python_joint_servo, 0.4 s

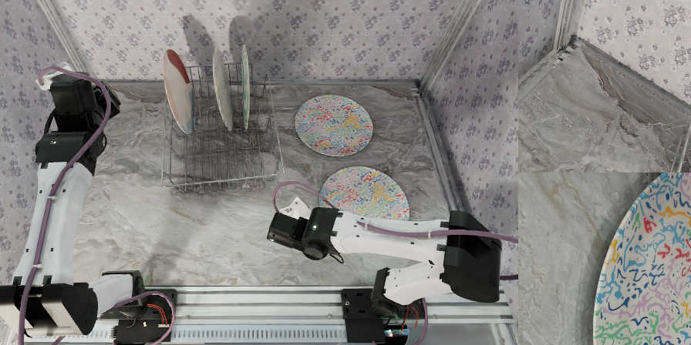R joints 68 77 47 -59 37 21, 171 -154 98, 57 -23 -79, 54 -62 57, 30. L joints 0 68 74 -33 -18 -27, 363 366 345, 84 34 -43, 48 -83 28, 52. Camera -171 3 931, 51 0 -86, 0 -100 0
right.servo_j([1.186, 1.347, 0.815, -1.029, 0.652, 0.375])
right.gripper.move(0.030)
left.servo_j([0.006, 1.179, 1.298, -0.579, -0.306, -0.465])
left.gripper.move(0.052)

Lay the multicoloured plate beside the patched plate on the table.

right.servo_j([1.214, 1.378, 0.734, -1.152, 0.680, 0.411])
right.gripper.move(0.029)
